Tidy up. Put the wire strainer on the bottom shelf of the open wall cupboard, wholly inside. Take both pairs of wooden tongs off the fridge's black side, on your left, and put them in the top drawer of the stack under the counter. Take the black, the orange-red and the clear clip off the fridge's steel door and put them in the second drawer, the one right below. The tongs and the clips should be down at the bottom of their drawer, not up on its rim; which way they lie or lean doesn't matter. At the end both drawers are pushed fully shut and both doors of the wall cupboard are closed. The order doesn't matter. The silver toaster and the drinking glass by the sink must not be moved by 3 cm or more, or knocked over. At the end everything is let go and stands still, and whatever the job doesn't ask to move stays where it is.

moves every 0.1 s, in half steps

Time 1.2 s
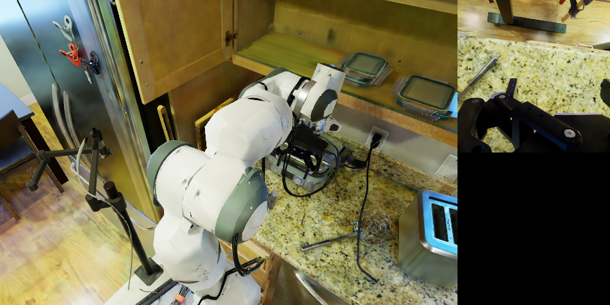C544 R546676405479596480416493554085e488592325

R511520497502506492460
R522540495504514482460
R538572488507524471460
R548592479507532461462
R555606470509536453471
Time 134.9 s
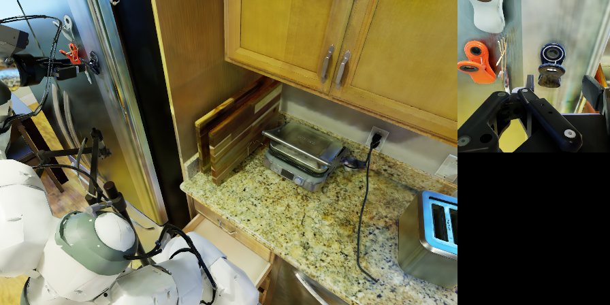C544 R391597440547534581587500450052e437612301

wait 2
R507508514
R515514530
R522520544
R528524554
R528524554
R527524550
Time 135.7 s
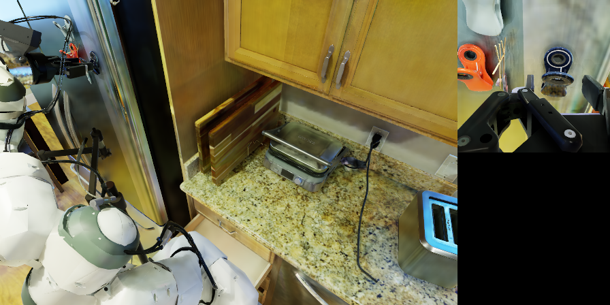C544 R395600447546535581587500450052e437612303

R519516533
R512512517
R504506507502502500493
R503504503502502499493
R503504503500502498495
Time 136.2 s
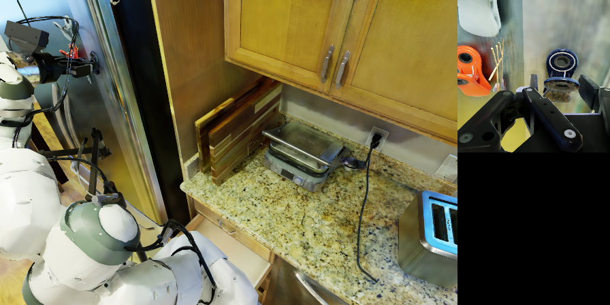C544 R396602449546535581587500450045e437611304

R505502503
R505502503
R505502503
hold
hold
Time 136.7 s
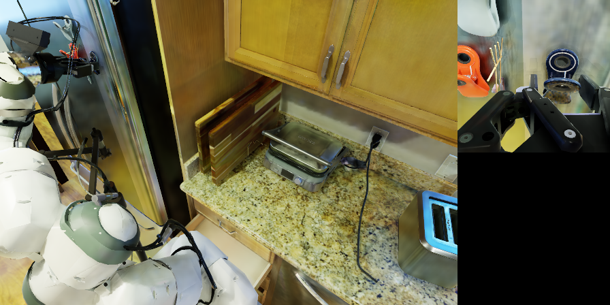C544 R397602450547535581587500450045e437611305

hold
hold
R500498498502500499494
R500498498502500500494
hold
hold
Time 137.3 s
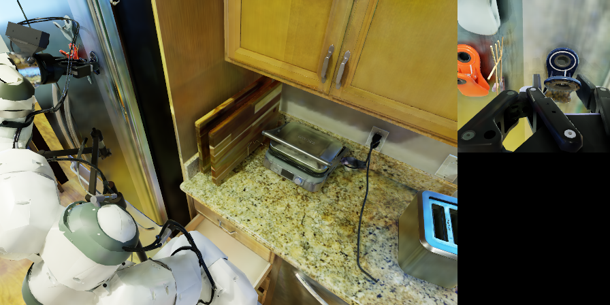C544 R397602450547535581586500450039e437612305

hold
hold
hold
hold
hold
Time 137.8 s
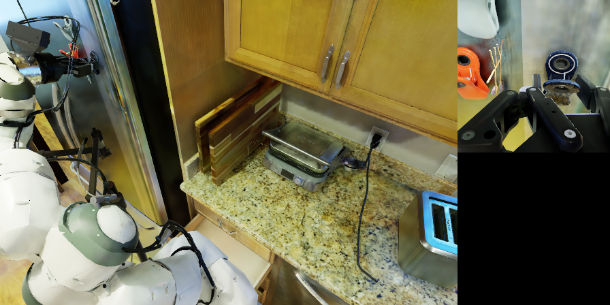C544 R397602450547534581586500450039e437612304

hold
R499502498498500500460
R499502498498500500460
R499502498498500500463
R499502498498500500467
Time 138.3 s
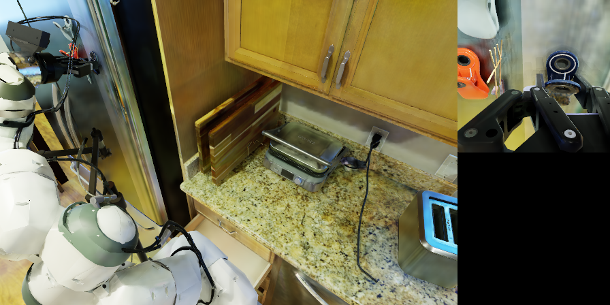C544 R397602450547534581586500450033e437612304

R499502498498500500467
R499502498498500500467
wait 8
R479496443497498503490
R457492389494498507490
R466494360488494518490
R489494356483494527490
R535506379476492540490
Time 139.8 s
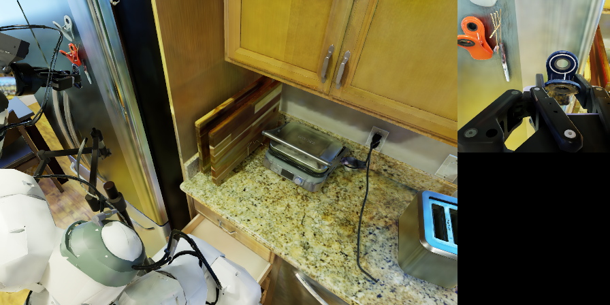C544 R390602429541544580588505452033e443611294

R570524404468492548490
R596544433462492546490
R606560451457492543490
R615576482455494534490
R624586507455498526490
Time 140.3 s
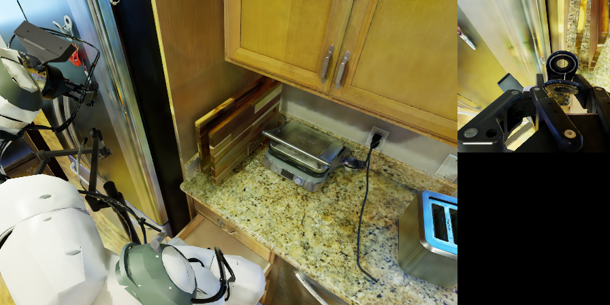C544 R408606415522570568586519453033e462606284

R636594535455502518490
R644600553452504511490e562460544
R649604563451504507490e551456562
R649606567449502506490
R646608568449502506490
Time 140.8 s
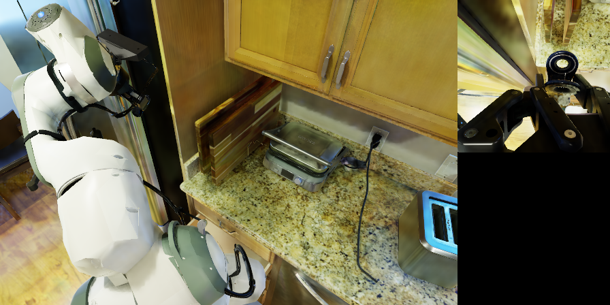C544 R437621424518588544583511444033e472600290

R645608566449504506490
R637616562452504505490
R632624558452506503490
R616644548457508498490
R604660539460510495490
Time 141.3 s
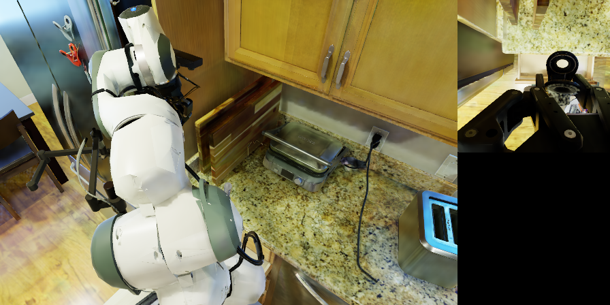C544 R462642433515598515579497439033e476594306

R577678523467512490490
R561688513475512486490
R536694505486512480490
R517698496493514478490
R499700485498516475490
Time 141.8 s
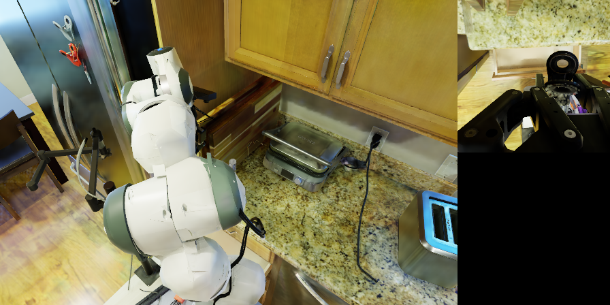C544 R469675433521598498574483435033e477592318

R493700480502516476490
R489698479504514476490
R488696481506514477490
R487686485507512479490
R484680488509510481490
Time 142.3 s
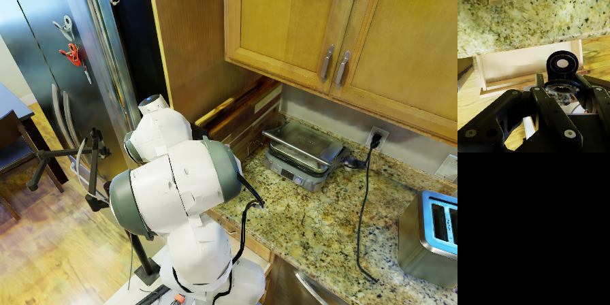C544 R466709428533594495564474428033e477593329

R480668491510506484490
R477658494512504486490
R472648497513502489490
R467642498514502491490
R464636497514500493490
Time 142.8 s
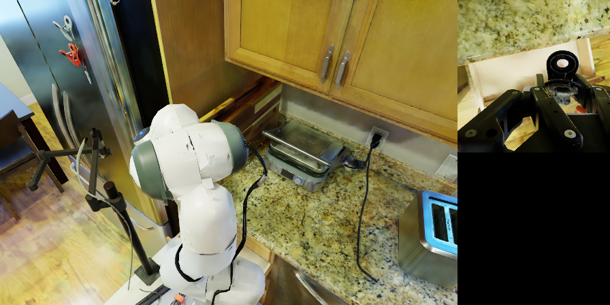C544 R464734426542591499558472424033e480596348

R458634496515498495490
R453628497517496496490
R452624501517496498490
R454618503517496498490
R454614503517494498490
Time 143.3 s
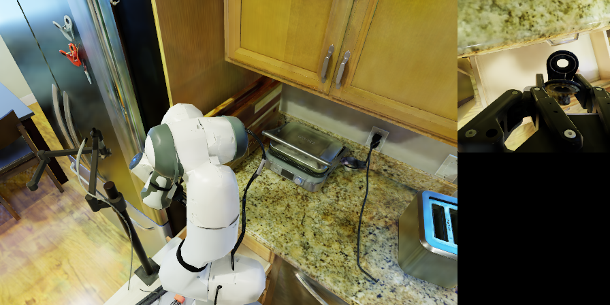C544 R460753426547588508557476421033e481604366

R454610503519494498490
R454606501519492498490
R454602501518492500490
R457600500517492498490
R461598501517492498490
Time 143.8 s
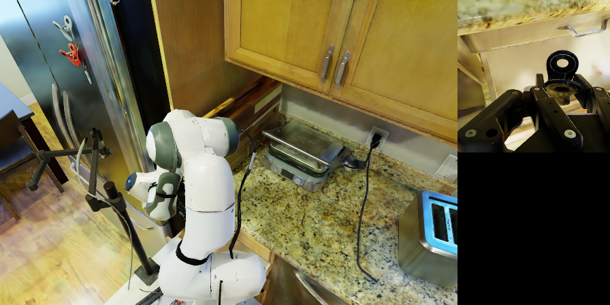C544 R455769427549585518558483420033e477614378

R463598499517492498490
R469598499515492497490
R474598498515490497490
R480598499513490497490
R484598500511490497490
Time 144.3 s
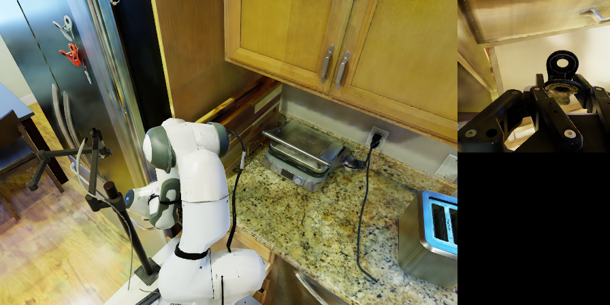C544 R452783428551582526559488420033e471625387

R487596501509488498490
R491596502506488499490
R498592501504488499490
R502592500502488500490
R506588499500488502490
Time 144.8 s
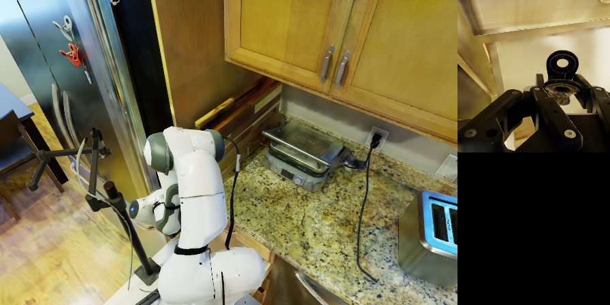C544 R455796431552580529562489422033e468636394

R508588500499486504490
R509586498497486505490
R509584496494486507490
R510584494492486508490
R510584492489486510490
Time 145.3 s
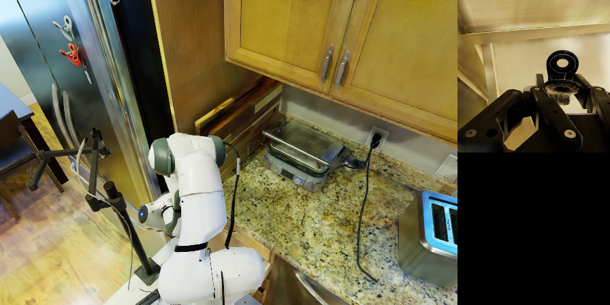C544 R461806435552580531565487425033e469645398

R512584493489486510490
R514584491487484509490
R514584491486482509490
R515584489485482511490
R513584489483482510490
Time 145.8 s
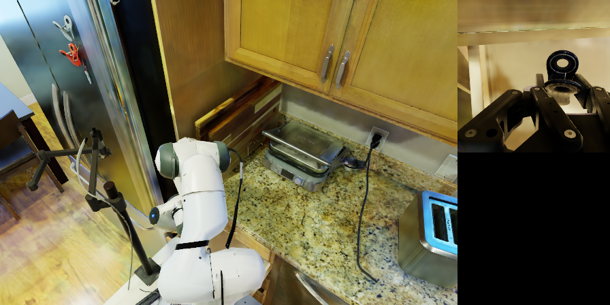C544 R467816438550582530568485428033e472653401

R513584489483482510490
R511580488486482509490
R507576487486484509490
R496560481487486509490
R485548476489486510490
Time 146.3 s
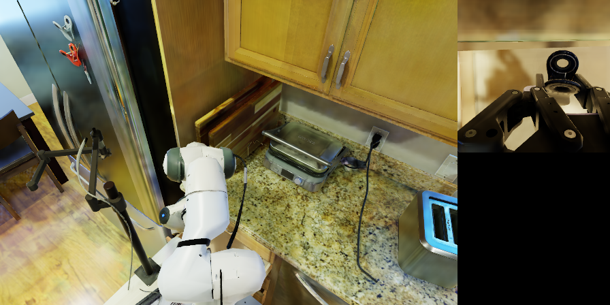C544 R473825440548583527570483431033e475661403

R479536474492488508490
R476528472492488508490
R476526470492488508514
R478526470492488506512
R484522472495490505512
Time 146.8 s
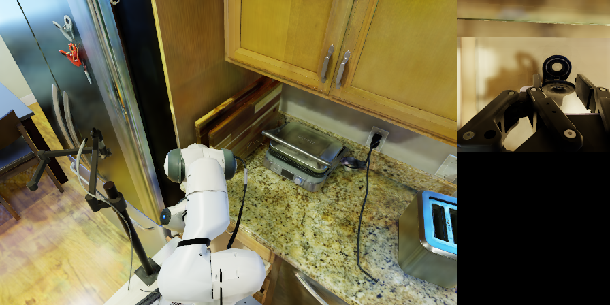C544 R471828439545585527573483434042e476662403

R491514479495494503506
R495506488
hold
R500496502
R501496502
R501494502
R501494502
R501496502
R501496502
R501496502
R501496502
R500496502
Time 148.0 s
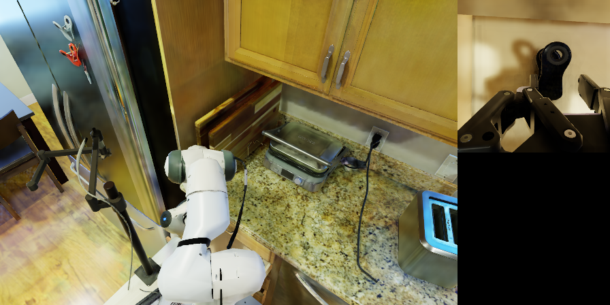C544 R470829437543586527574483435045e476663404

hold
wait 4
R492480492
R481462485500504500500
R460446468500512502500
R440438451497522505500
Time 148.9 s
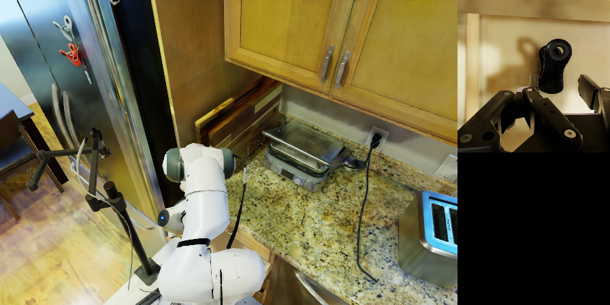C544 R466826435542587526574483435045e475660403

R425438435494534507500
R422442424494542507500
R440432432493538504500
R460424443493534504500
R492404465493522504500
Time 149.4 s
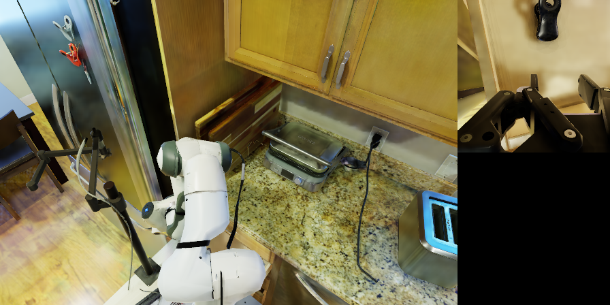C544 R452815425540591514562484423045e474650400

R515388481493512504500
R533374491491504504500
R538368495488500505500
R538366497488496507500
R536366496487494509500
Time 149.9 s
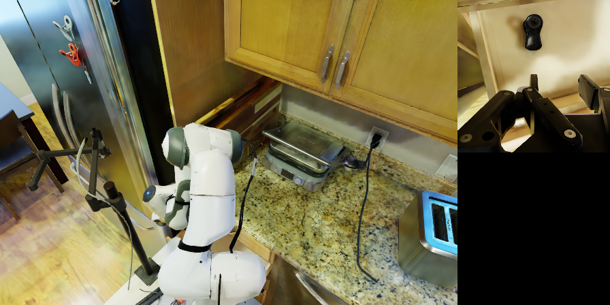C544 R455795426536593509562483424045e481633394

R534366496489492510500
R532368497489492510500
R532370497490492508500
R532370497490492508500
R532372497490492508500
